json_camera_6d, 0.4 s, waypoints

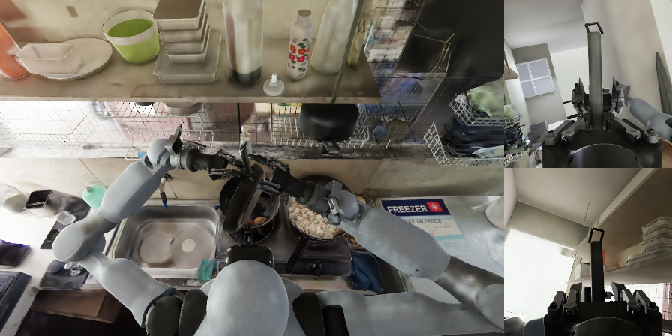R -16 -13 620, -89 -45 -13, 36 -84 41, 45. L -4 10 662, 93 19 -32, -32 86 -41, 19. Camera 1174, -2 -64 -76
{"right": {"position": [-0.016, -0.013, 0.620], "rotation": [0.294, -0.312, -0.904, 0.360, -0.839, 0.407], "gripper": 0.045}, "left": {"position": [-0.004, 0.010, 0.662], "rotation": [-0.194, -0.481, -0.855, -0.316, 0.856, -0.410], "gripper": 0.019}}

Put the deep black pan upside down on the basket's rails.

{"right": {"position": [-0.019, -0.016, 0.620], "rotation": [0.294, -0.311, -0.904, 0.363, -0.838, 0.407], "gripper": 0.000}, "left": {"position": [-0.004, 0.010, 0.662], "rotation": [-0.194, -0.481, -0.855, -0.316, 0.856, -0.410], "gripper": 0.000}}
